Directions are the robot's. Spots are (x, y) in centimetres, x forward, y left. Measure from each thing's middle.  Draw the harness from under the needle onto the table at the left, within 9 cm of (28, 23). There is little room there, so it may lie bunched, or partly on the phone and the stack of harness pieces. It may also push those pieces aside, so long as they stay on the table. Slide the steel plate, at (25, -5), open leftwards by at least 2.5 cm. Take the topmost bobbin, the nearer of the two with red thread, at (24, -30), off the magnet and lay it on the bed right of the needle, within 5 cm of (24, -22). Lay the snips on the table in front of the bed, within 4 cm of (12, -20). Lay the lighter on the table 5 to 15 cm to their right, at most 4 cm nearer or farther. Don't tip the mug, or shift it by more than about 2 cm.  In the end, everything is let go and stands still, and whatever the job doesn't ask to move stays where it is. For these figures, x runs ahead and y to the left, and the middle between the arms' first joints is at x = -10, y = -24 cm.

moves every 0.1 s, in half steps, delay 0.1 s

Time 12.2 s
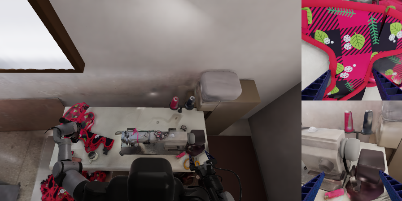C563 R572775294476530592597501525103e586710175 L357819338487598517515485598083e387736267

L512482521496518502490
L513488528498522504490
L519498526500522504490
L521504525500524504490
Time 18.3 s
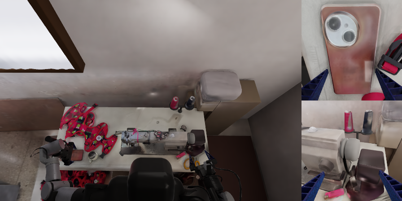C563 R572775294476530592597501525103e586710175 L352824298500600500500500600094e378737243

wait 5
L500474502
L500448502
L517444514510518501477
L538452522518534500477
L551466528522544498470
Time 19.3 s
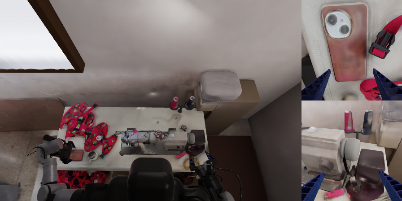C563 R572775294476530592597501525103e586710175 L355816300501600504508496600079e377735239

L554474534526548501482
L563480533528550503476
L565482529530550505484
L567484530529548507476
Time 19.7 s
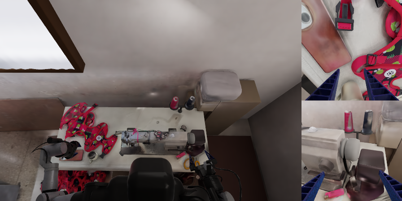C563 R572775294476530592597501525103e586710175 L366810307504597523543478588045e377735230

L569486528529546509484
L572488526531544512476
L574492522533544514484
L583496517532544516482
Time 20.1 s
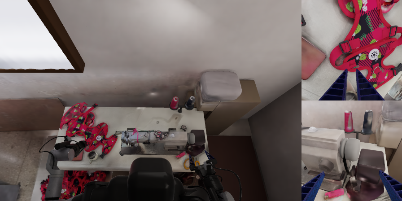C563 R572775294476530592597501525103e586710175 L380807314507590542571466561015e380738221

L589500512530542516490
L598506507532538516500e546536449
L600510503532536516500e554538448
L607514498532534516500
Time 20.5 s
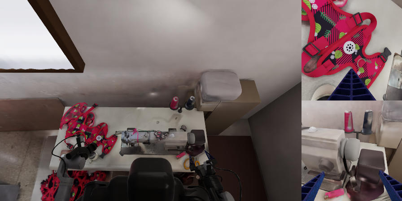C563 R572775294476530592597501525103e586710175 L398807317511579560590466528000e387743211

L605514496534532518500
L612518488532530518500
L612520488532526520500
L616524489534524520500
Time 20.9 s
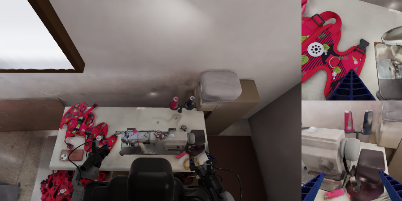C563 R572775294476530592597501525103e586710175 L419810317516564576597478499000e400749201

L616526487532524520500
L608538488528518519500
L603544496526514519500
L572550502513508510500
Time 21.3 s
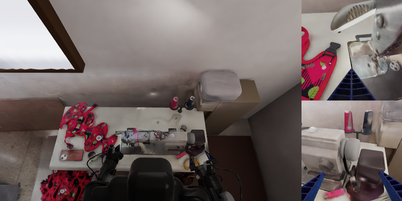C563 R572775294476530592597501525103e586710175 L441815316519547586598497480000e416755195

L543550511
L517528510
L512508503
L504500502
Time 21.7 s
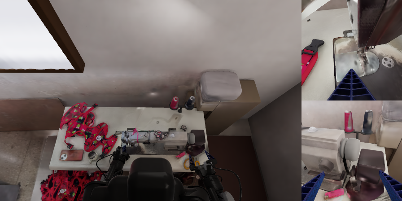C563 R572775294476530592597501525103e586710175 L448823317520544587598500478000e424759197

L504498502
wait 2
L502508500
L502516500
L500520500
L500520500
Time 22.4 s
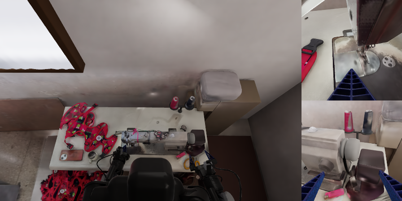C563 R572775294476530592597501525103e586710175 L449824318520543588598500478000e424759198

L492520495
L487518490
L473518489
L463518490
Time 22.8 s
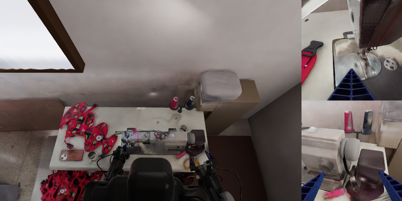C563 R572775294476530592597501525103e586710175 L448824319521541589597500477000e422760200

L457518489
L459518489
L457518489
L457518489
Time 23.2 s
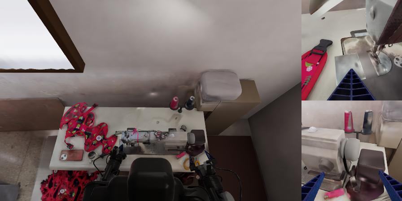C563 R572775294476530592597501525103e586710175 L442824319521541589597500477000e417758200

L469506490
L483496490
L489482491
L491468495
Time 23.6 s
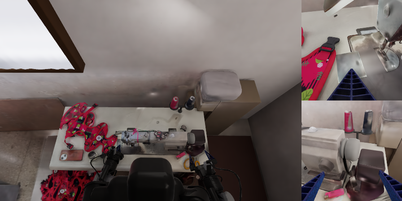C563 R572775294476530592597501525103e586710175 L437823318520544588597500477000e413757200

L494476499
L496492500
L496500498
L496500498
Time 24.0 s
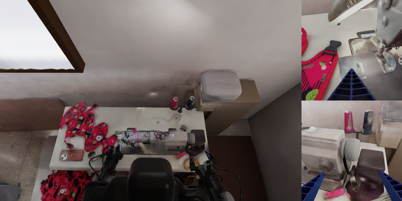C563 R572775294476530592597501525103e586710175 L437820317520544588597500478000e412755198

L496500498
L496500498
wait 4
R490524503492502499495 L485482488500500502514
R479546506482504498495 L473464475500500502509
R461570508468504500487 L449436472492496503540
R453588509457504505490 L433416472483494504540
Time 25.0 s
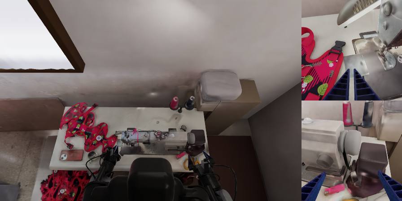C563 R570782294479540589598502522097e590712179 L432815314519546587598500478016e408751195

R447580508450504513484 L420408479479490506540
R449570506448504516488 L414420480473486505539
R449542506446502516483 L431438488479488504526
R455524505444504516489 L449454492487492505511
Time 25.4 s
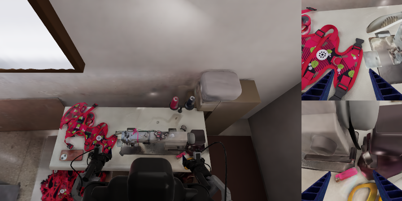C563 R561799295478569569597519513077e606714199 L416799309511561579599499487074e399740191

R455492507446504514483 L475478493492496503500
R459474507446506512488 L492492499
R456444513447508508481
R456426515449510504486
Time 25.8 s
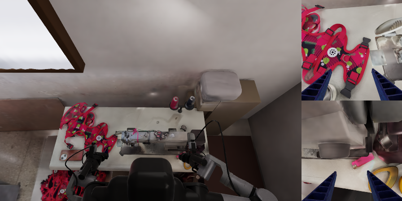C563 R551797294471589536595532496056e615709231 L411795308508565576599500489080e395736191

R447404522456508499485
R441392528462508496491
R434386533473506491495
R429388536481506488500
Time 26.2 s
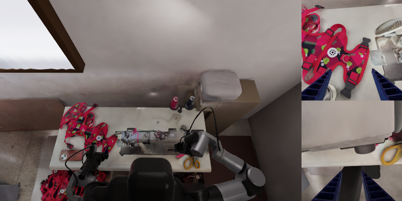C563 R541778296475597506594526478038e609713258 L411795308508565576599500489080e395736191

R418402545492504483500
R411416554498504478500e386442636
R406446564505502476500e376432615
R409472574511504473500
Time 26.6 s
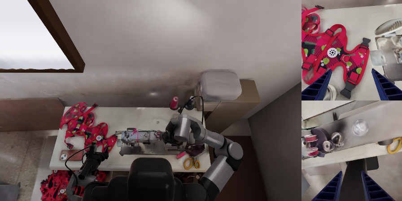C563 R523760306488599501595512472038e589709286 L411795308508565576599500489080e395736192

R429486558506504479500
R449488545502502484500
R479494526501502492500e464464514
R493498507e496472502
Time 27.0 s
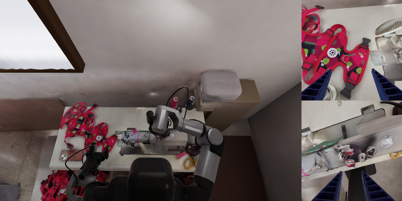C563 R510757316501600505596501471038e569702298 L411795308508565576599500489080e395736192

R506500505
hold
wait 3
R500520498
R498538498
